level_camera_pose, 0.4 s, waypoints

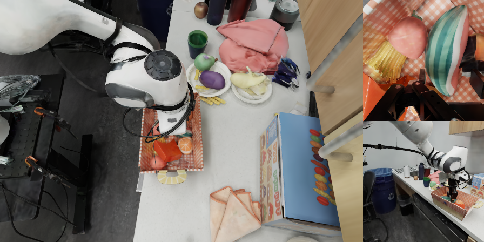R 9 692 339, 11 99 11, 67 -15 73, 64. Camera 749, 2 89 46, 100 -2 0
R502673335511599511567485573064

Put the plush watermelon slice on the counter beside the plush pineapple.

R501679335512599512567483572064
